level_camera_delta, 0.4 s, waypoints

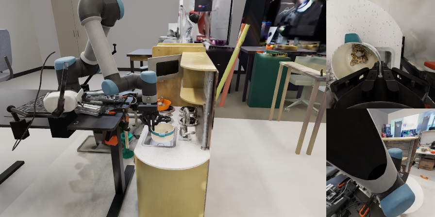R -63 514 995, 3 100 -1, -99 3 11, 5. Camera 601, 0 37 93, 100 0 0

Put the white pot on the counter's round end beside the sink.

R492525385501512500496
